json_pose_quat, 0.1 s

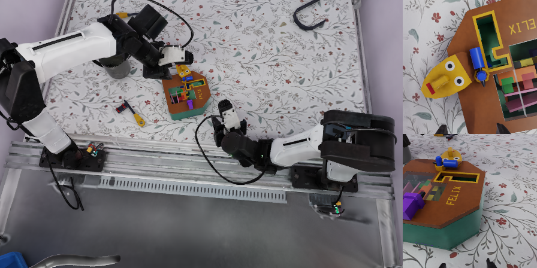R 165 -53 66, 79 49 -37, 51 -86 -4, 32. L 282 113 117, 13 -39 -91, -99 -8 -11, 39. Camera -154 -21 854, 31 2 -95, 8 -100 1
{"right": {"position": [0.165, -0.053, 0.066], "rotation": [0.167, -0.800, -0.207, -0.537], "gripper": 0.032}, "left": {"position": [0.282, 0.113, 0.117], "rotation": [0.099, 0.710, -0.672, 0.186], "gripper": 0.039}}

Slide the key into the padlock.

{"right": {"rotation": [0.166, -0.800, -0.207, -0.537], "gripper": 0.033}, "left": {"position": [0.262, 0.161, 0.107], "rotation": [0.080, 0.623, -0.766, 0.135], "gripper": 0.040}}
